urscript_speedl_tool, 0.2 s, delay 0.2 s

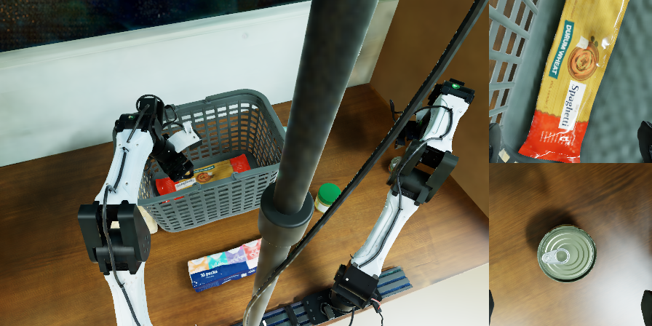R 536 749 622, 9 98 17, 98 -6 -19, 104. L -185 722 534, 28 92 27, 61 5 -79, 94. Camera 886, 0 80 60, 100 0 0

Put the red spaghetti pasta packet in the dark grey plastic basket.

speedl(in_tool([0.000, 0.000, 0.000, 0.00, 0.00, 0.00]), a=5) # right
rq_move(0) # right
speedl(in_tool([0.022, -0.024, -0.153, 0.08, 0.24, -0.32]), a=5) # left
rq_move(25) # left
